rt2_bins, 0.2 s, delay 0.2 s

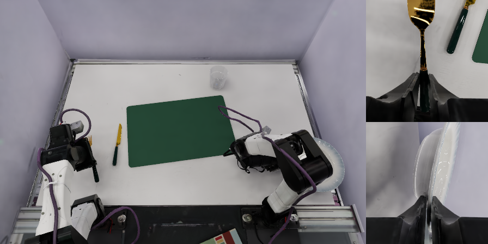R 179 -393 79, 25 -92 -30, -6 -33 94, 4. L 181 334 93, 46 0 -89, 30 -94 15, 11. Camera -166 6 953, 51 0 -86, 0 -100 0

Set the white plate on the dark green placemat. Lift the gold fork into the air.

0 140 144 128 128 128 146 255 138 124 130 117 119 131 255
